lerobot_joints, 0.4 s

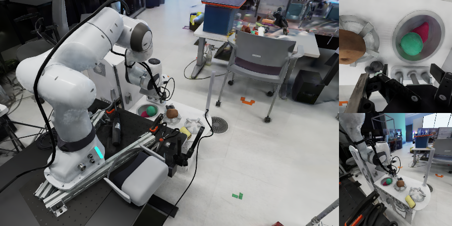R joints 1 69 7 -95 -1 173 -5, 639 116 101, 15 14 -98, -17 98 11, 87. Camera -253 -527 984, 63 38 -67, 51 -86 0
{"j1.pos": 1.0, "j2.pos": 68.7, "j3.pos": 7.4, "j4.pos": -94.6, "j5.pos": -1.3, "j6.pos": 172.9, "j7.pos": -4.6, "grip.pos": 100}

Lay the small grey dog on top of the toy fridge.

{"j1.pos": -10.1, "j2.pos": 70.4, "j3.pos": 13.0, "j4.pos": -89.6, "j5.pos": -6.0, "j6.pos": 167.0, "j7.pos": -17.9, "grip.pos": 100}
